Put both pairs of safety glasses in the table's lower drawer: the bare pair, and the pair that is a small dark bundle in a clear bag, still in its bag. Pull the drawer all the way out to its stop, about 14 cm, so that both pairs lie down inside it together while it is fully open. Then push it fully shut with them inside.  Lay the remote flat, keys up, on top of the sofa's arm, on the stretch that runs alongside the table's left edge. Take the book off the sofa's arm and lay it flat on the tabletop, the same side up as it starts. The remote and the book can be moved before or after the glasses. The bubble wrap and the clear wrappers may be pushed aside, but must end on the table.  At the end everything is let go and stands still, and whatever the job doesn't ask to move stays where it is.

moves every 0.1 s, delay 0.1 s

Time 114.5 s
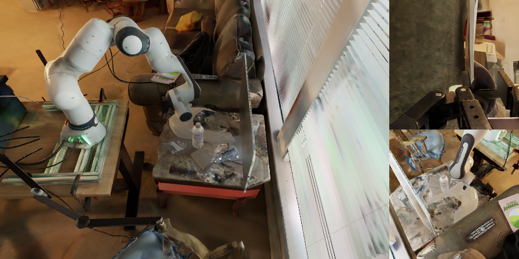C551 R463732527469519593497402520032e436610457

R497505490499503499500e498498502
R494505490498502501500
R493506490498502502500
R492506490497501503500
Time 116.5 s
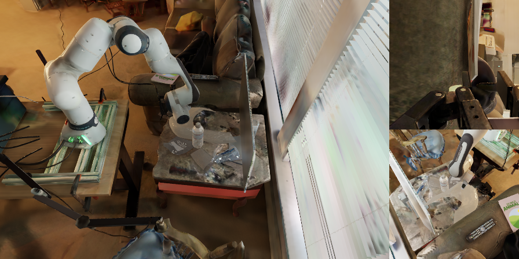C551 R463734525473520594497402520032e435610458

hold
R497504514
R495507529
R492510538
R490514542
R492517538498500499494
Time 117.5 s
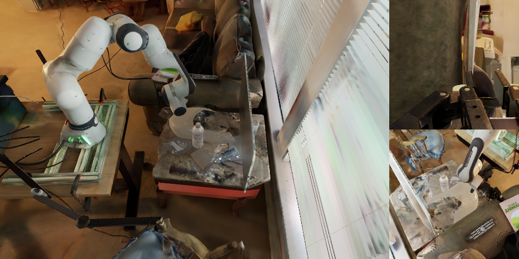C551 R458734540472519594497402519025e432611464

R504514511
R504513509
R504513509
R504513508498501499476
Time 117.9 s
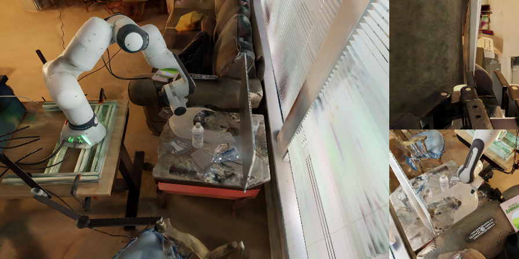C551 R458735541472519594497402519024e432612465

R504513508498501499476
R503511507499501500480
R502507505500500500490
R502504502
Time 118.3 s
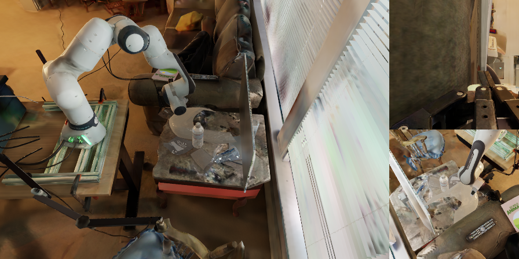C551 R458737543473520594496402520000e433613465

R502501499
R501500498
R501499498
R501499498
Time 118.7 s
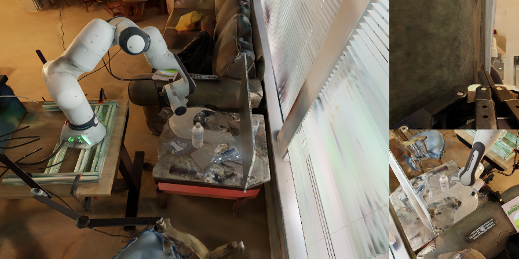C551 R459738544473520594496402520000e433614465

R501498498
R500498498
R501485494
R502472490
R505457477502500501500
R505446464504500501500
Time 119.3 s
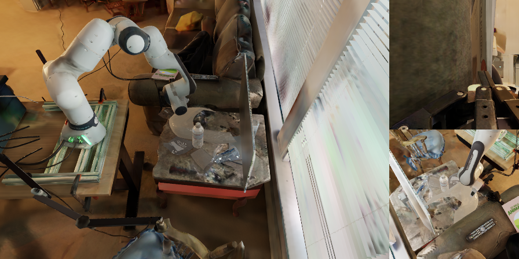C551 R461736544474520594496402520000e433613464

R504437448508499502500
R503432437511499502500
R502430432513499503500
R500431432513498503500
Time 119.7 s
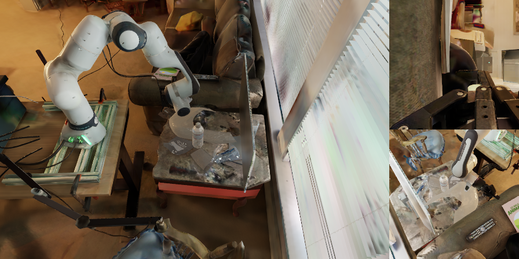C551 R466724535475515596497401515000e433606458

R494448452510498502500
R489464472506497502500
R484478489504497501500
R481485497502496501500
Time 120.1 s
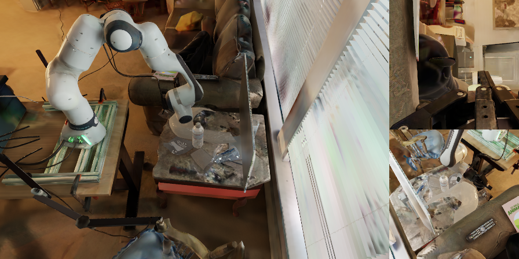C551 R471710518477505597499400505000e434600448

R481487497502496501500
R483487497502496501500
R487489496501497500500
R493492496
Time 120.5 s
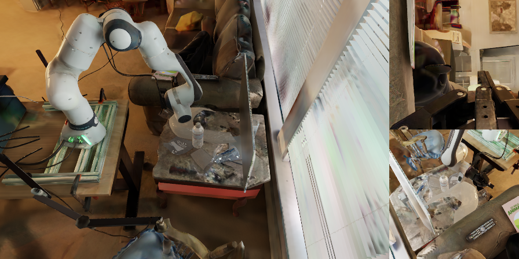C551 R468709519475504597500400504000e433599448

R497495496
R499498498
hold
R500502500
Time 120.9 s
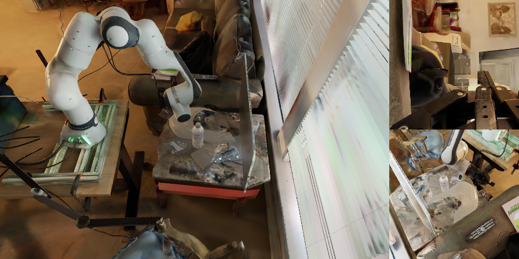C551 R466706518474504596500400504000e432597448

R500503500
R501502500
R501502500
R501502500
R501502500
R501502500
R501502500
R501502500
R501502500
R501502501
R501502501
R501502501
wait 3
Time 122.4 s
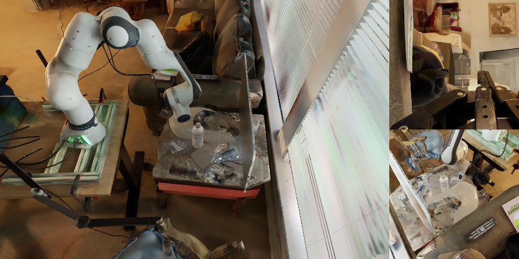C551 R466707517474504596499400504000e432597448

hold
hold
hold
hold
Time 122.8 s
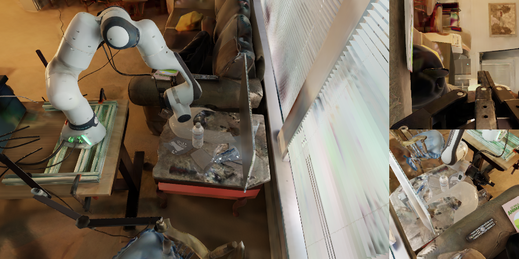C551 R466707518474504596499400504000e432597448

hold
R500512509497498501514
R501524518493496502510
R501528520492496502507
R502537525488495503509
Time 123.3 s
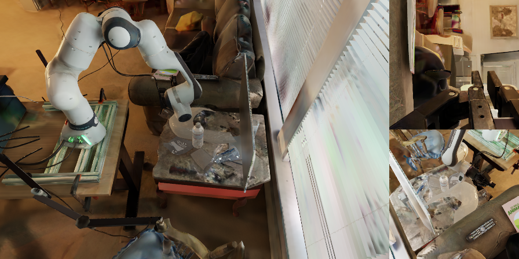C551 R466709519472505596499400505012e432599450

R504541527486495504510
R505536524487496503510
R506535523488497503512
R506532520489497503510
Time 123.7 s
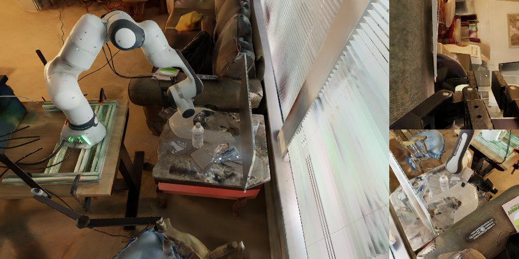C551 R465719527466514593500401515021e433603455

R506530517490498503510
R506527514491498503500
R505520510492499502500
R504517508494500502500
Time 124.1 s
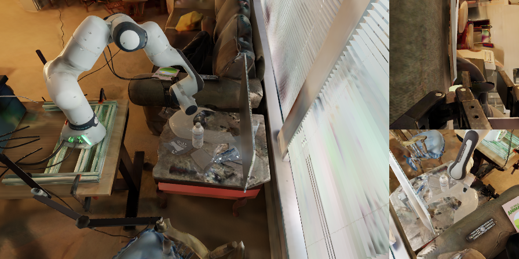C551 R465725531463519591500402521032e433607459

R503515507495500502500
R502514506495501502500
R502514506495501502500
R502514507495501502500
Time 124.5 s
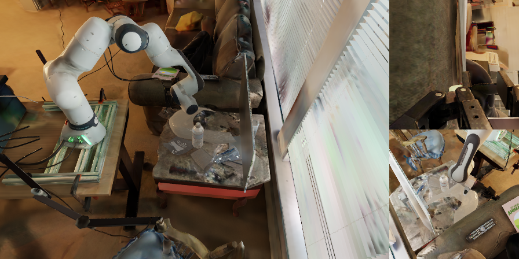C551 R465729534462521590501403523032e434610461

R503513507495501501500
R503513507496501501500
R503510505496502501500
R504508504496502501500
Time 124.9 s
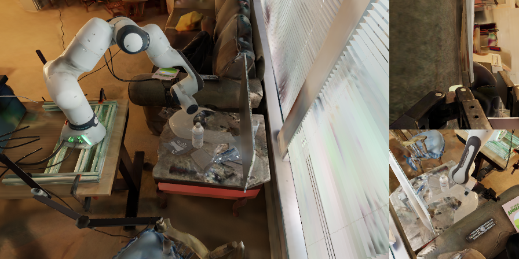C551 R465731535461522589500403524032e434612462

R505506503496502501500
R505505503497502501500
R505505502497502501500
R504505502496502502500
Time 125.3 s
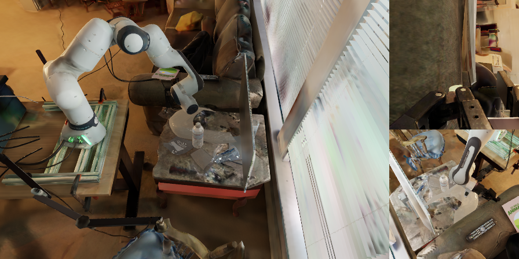C551 R465732535461522589500403524032e434612462

R504504502497502502500
R503502501
R502500500
hold
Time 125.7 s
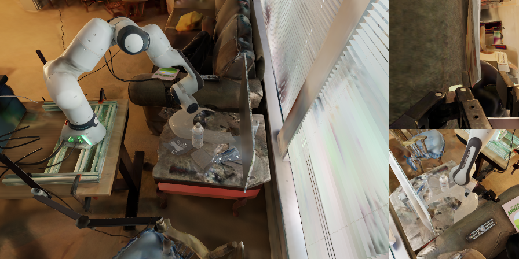C551 R465733536462524589502404527032e434612462

hold
R501498499
R501498499
hold
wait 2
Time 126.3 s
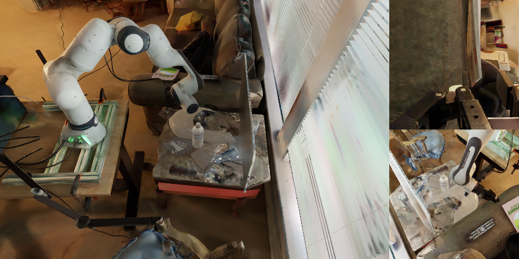C551 R466733536462524589502404527032e434612462

hold
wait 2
R498499503500500499492
R498498506500500499492
R497498507500500499495
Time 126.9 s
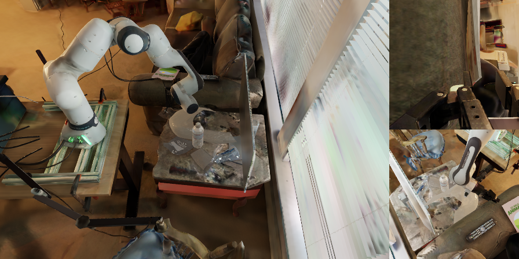C551 R466733536462524589503404527029e434612462

R497499508500500499493
R498500509500501499493
R499500509500501499494
R499502509
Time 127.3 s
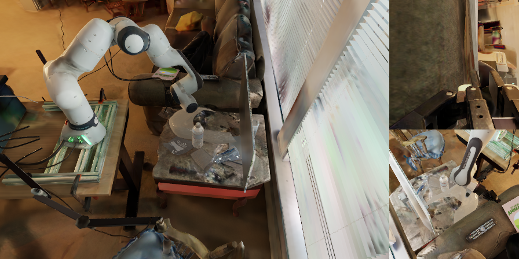C551 R464733538462523589503404526016e434612462

R498503509
R498504509
R498504509
R499504508
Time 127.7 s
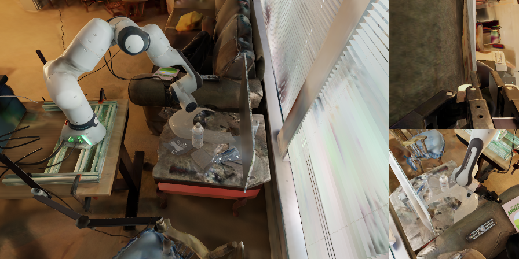C551 R464733540462523590503403526016e434612463

R499504506
R500504504
R500504503
R501504503
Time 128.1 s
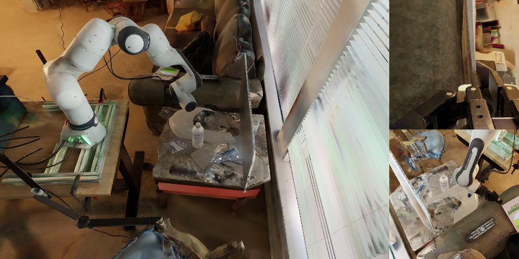C551 R463733541462523590503403526016e434612463

R501504503
R500504502
R500503501
R500503500
R501502499
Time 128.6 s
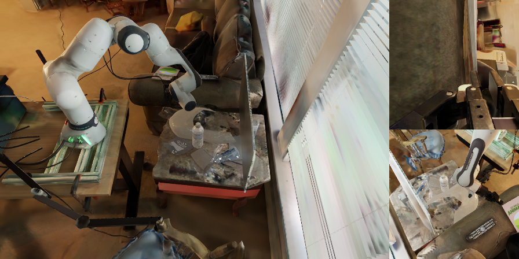C551 R463733542462524590503404526016e433612464

R501502498
R501502499
hold
hold
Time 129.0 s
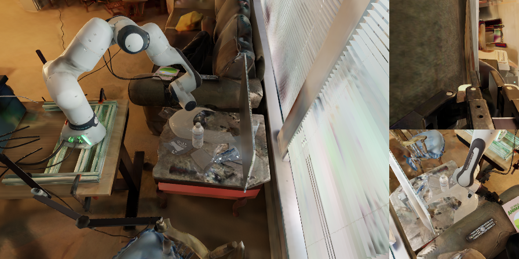C551 R464734541463524590502404527016e433613464

hold
hold
hold
hold
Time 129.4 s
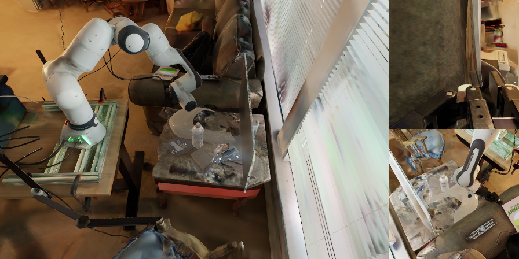C551 R464734542463524589502404527016e433613464

hold
R498499502
R497500505
R497500506
R496501508
R496502508
R497503508
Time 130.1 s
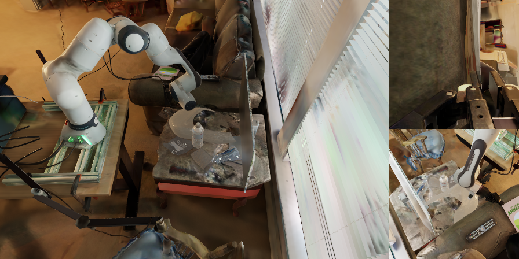C551 R463734543462524589502404527016e433613465

R497503508
R497503509
R497503509
R497503509
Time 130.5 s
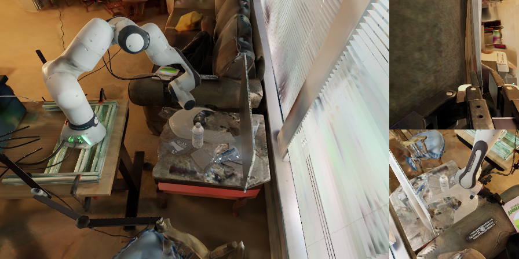C551 R462735545462524589502404526016e432614466

R497504510
R498504508
R498504509
R498504509
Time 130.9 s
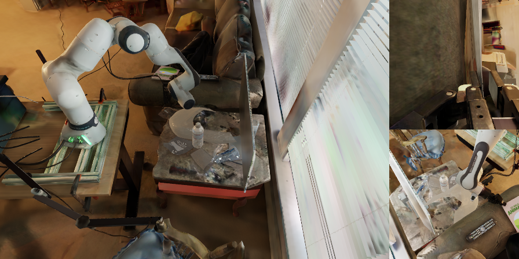C551 R461735547462523589502403526016e432615467

R498504508
R498504508
R497505509
R500500500500500500500
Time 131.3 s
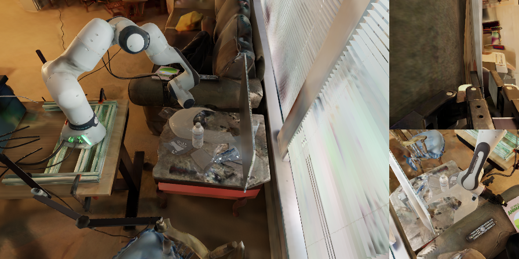C551 R460735549462523590502403526016e432615468

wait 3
R500500500500500500484
R500500500500500500484
R500500500500500500488
R500500500500500500495
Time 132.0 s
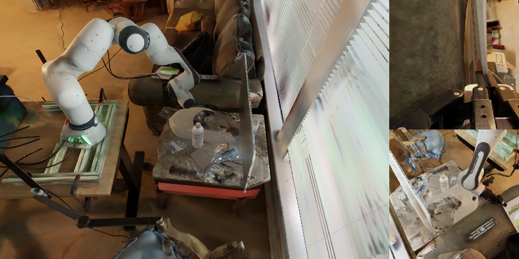C551 R460735549462523590502403526005e432615468

R500498500500500500495
R500498499500500500495
R500498499
R499498499
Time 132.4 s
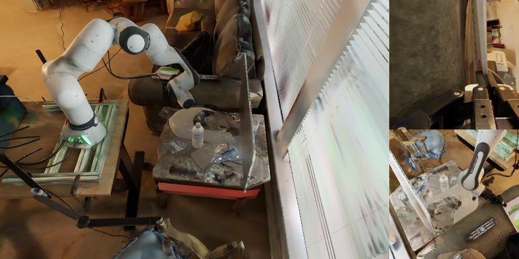C551 R460736549463523590502403526005e432615467

R499498499
R499498499
R499498500
R499498500
hold
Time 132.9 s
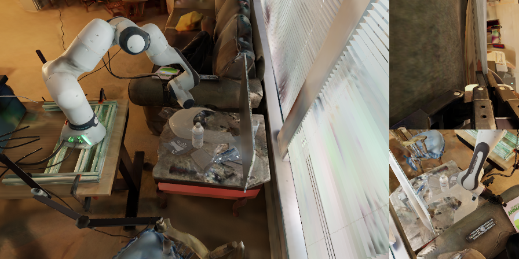C551 R460736549462523590502403525005e432615467

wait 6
R501496496
R502493492
R505487485
R508482478
R509477473501500501495
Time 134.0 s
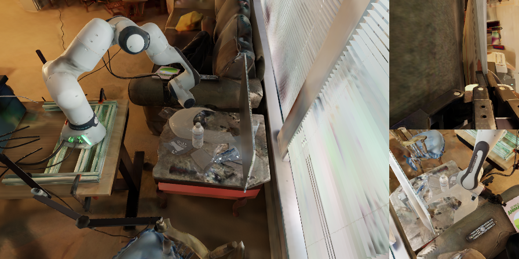C551 R461734547462523590501403526005e432613466

R509473470
R507463470506500502495
R505456470509499502495
R504449471512499502495
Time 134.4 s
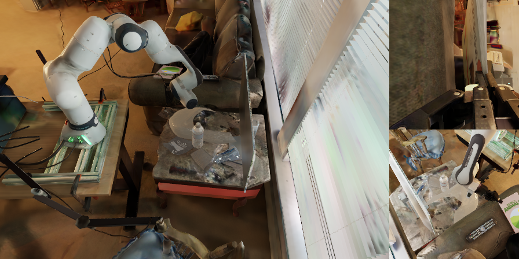C551 R466727540462522590500403524005e433609461

R505446471514499501495
R505445471515499501495
R505445471515499500495
R501461478511499500495
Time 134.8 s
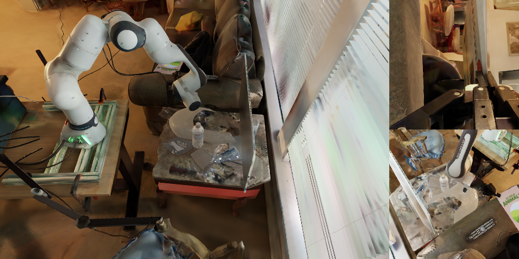C551 R469712533461511592501401512005e433604455

R498476486507500500495
R495488493504499500495
R493494497503499500495
R494496497503499500495
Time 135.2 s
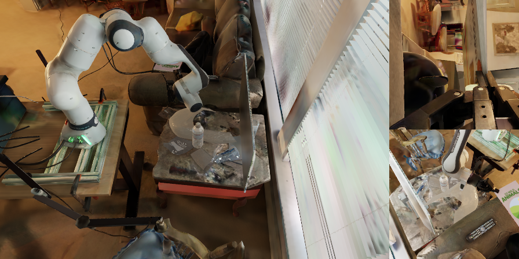C551 R470705529462506592501400507005e433601451

R494496497503499500495
R496497497
R498498498
hold
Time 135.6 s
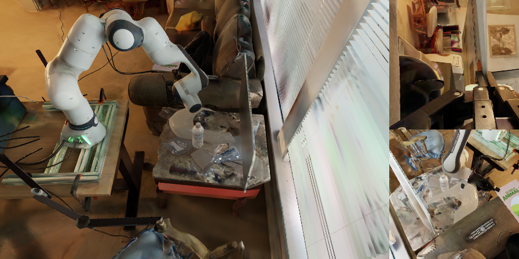C551 R469704529461503592501400504005e433601451

hold
hold
hold
R502500501
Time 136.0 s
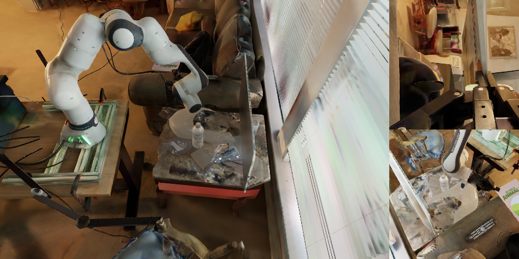C551 R468704528461503592500400504005e433601452

R502500501
R502500501
R502500501
R502500501
R502500501
R502500501
R502500501
R502500501
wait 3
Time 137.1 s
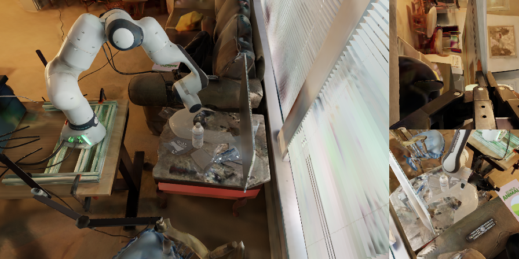C551 R469704529461503592500400504005e433601452

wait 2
R496500474500505500495
R492500449501510500495
R488498425501514500495
R485494412502517500495
R482490408503518500495
